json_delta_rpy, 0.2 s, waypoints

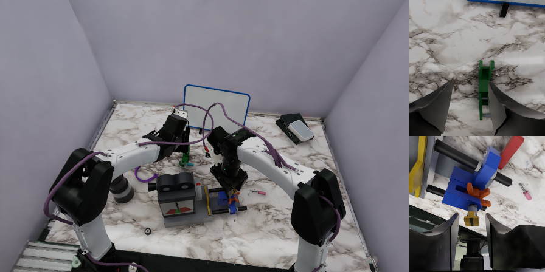R 257 -83 113, 0 3 -100, 69 -73 -2, 40. L 443 140 107, 77 -4 -64, -5 -100 0, 52. Camera -77 5 810, 63 4 -78, 9 -100 3

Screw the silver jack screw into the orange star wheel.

{"right": {"position": {"x": -3.1, "y": -3.1, "z": 6.2}, "rotation": {"roll": -1.9, "pitch": 0.2, "yaw": -0.1}}, "left": {"position": {"x": 0.1, "y": 0.0, "z": -0.1}}}
